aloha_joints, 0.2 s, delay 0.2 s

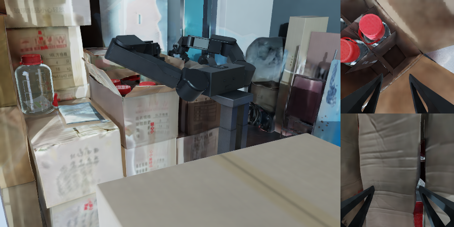R joints 73 144 -84 -73 -115 -48 66, 601 -249 949, 37 17 -91, -19 -95 -26, 99. L joints 135 -50 -113 123 122 14 -59, 347 125 974, 25 -38 -89, -81 -59 2, 58. Camera -959 1178 1343, 70 -62 -34, -66 -75 0
[2.348, -0.880, -1.972, 2.154, 2.129, 0.236, -1.035, 0.58, 1.271, 2.517, -1.473, -1.277, -2.011, -0.835, 1.160, 0.99]

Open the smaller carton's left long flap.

[2.238, -0.748, -1.924, 2.103, 2.136, 0.461, -0.993, 0.69, 1.256, 2.531, -1.506, -1.271, -2.021, -0.833, 1.176, 0.99]
